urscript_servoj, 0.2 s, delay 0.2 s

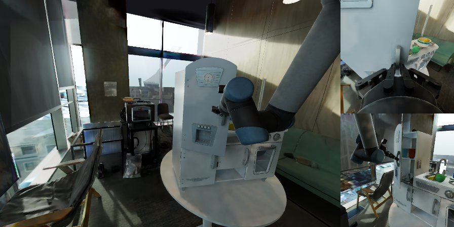R joints -181 -67 140 -219 -125 21, 506 -15 609, 67 -58 -46, -66 -75 0, 12. Camera 49 492 754, 88 -41 -23, -41 -91 3
servoj([-3.1565, -1.1672, 2.4381, -3.8158, -2.1835, 0.3723])
rq_move(218)

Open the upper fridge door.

servoj([-2.9039, -1.2075, 2.3767, -3.4264, -2.5188, 0.7780])
rq_move(255)
